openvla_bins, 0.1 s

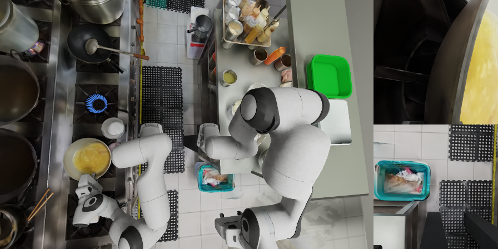R 216 441 652, -16 8 98, -99 2 -16, 78. L -628 353 911, -25 -62 74, -6 -75 -66, 13. Camera 1045, 15 -9 -98

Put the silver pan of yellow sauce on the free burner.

128 128 128 128 128 128 255 128 128 128 128 128 128 0
